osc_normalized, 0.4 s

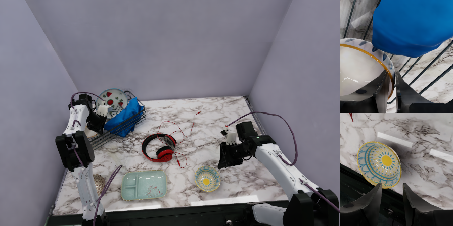R 218 -222 124, 26 45 -86, 23 -89 -39, 34. L 475 395 79, 24 -18 -96, -45 -89 6, 8. Camera -119 30 881, 66 -3 -75, -6 -100 -2

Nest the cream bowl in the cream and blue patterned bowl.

[0.000, 0.000, 0.000, 0.000, 0.000, 0.000, 0.24, -0.068, -0.010, 0.373, -0.116, -0.058, 0.013, 1.00]
